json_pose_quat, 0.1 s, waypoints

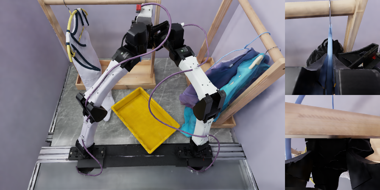R 516 -46 418, 89 41 -19, -6 -31 -95, 69. L 477 -14 501, 99 -11 8, -11 -99 -1, 11. Camera -176 7 952, 52 -2 -86, -2 -100 1
{"right": {"position": [0.516, -0.046, 0.418], "rotation": [0.488, -0.699, 0.329, -0.406], "gripper": 0.069}, "left": {"position": [0.477, -0.014, 0.501], "rotation": [0.037, 0.677, -0.041, 0.734], "gripper": 0.011}}

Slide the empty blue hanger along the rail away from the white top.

{"right": {"position": [0.519, -0.049, 0.423], "rotation": [0.486, -0.692, 0.335, -0.416], "gripper": 0.071}, "left": {"position": [0.476, -0.012, 0.504], "rotation": [0.034, 0.675, -0.042, 0.736], "gripper": 0.000}}
